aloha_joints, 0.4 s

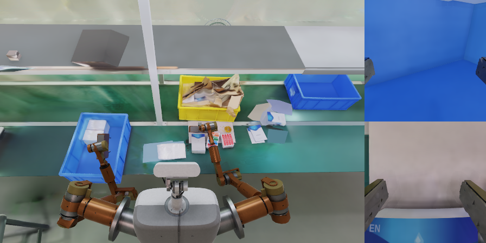R joints 158 -100 -81 -74 -15 89 15, 619 -168 63, 46 -2 -89, -4 -100 0, 56. L joints 34 106 -113 -120 19 113 -75, 468 461 130, 51 -2 -86, 86 -2 51, 84. Camera -162 -3 1380, 55 -3 -84, -2 -100 2
[0.586, 1.858, -1.968, -2.089, 0.328, 1.969, -1.316, 1.00, 2.754, -1.744, -1.419, -1.296, -0.256, 1.553, 0.255, 0.66]

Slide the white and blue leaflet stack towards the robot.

[0.737, 1.839, -1.983, -2.100, 0.054, 1.497, -1.266, 1.00, 2.730, -1.717, -1.442, -1.230, -0.228, 1.467, 0.280, 0.65]
